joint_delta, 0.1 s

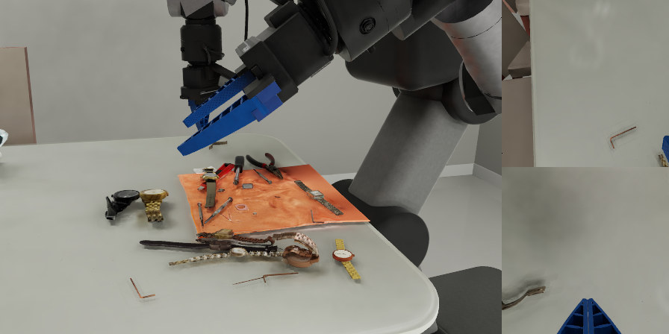R joints -68 -79 93 -119 111 -55 27, 274 -276 56, 0 0 -100, 80 60 0, 0. L joints -6 19 29 -124 -134 -80 -67, 434 325 209, 78 -21 -59, -26 -97 0, 101. Camera 542 779 324, -33 -89 -31, -94 34 0

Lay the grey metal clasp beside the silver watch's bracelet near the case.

R505488504494505507462513
